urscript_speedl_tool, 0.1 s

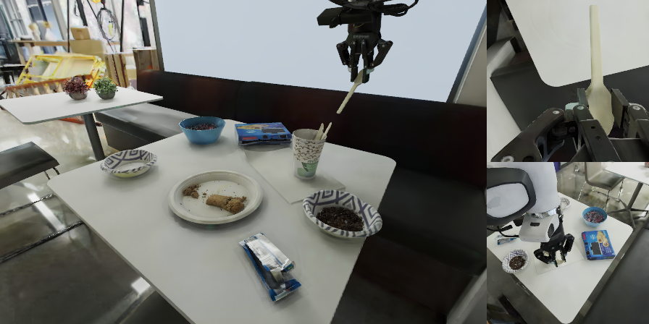R 315 84 676, 20 97 12, -58 1 82, 30. Camera 345, 0 45 89, 100 0 0

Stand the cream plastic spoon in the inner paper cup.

speedl(in_tool([0.003, 0.004, 0.004, -0.03, 0.04, -0.04]), a=5)
rq_move(254)
